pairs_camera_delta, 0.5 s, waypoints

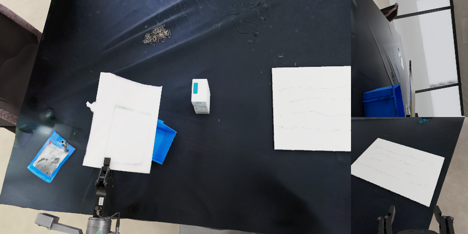R 559 111 604, -16 -52 84, 93 -36 -5, 70. L -173 115 792, 9 -95 29, -2 -29 -96, 6. Camera 858, -18 -29 -94

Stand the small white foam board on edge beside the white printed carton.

L: position x=+70 y=-64 z=-59 rotation rx=+3.8 ry=-33.2 rz=+8.3 grip=-6
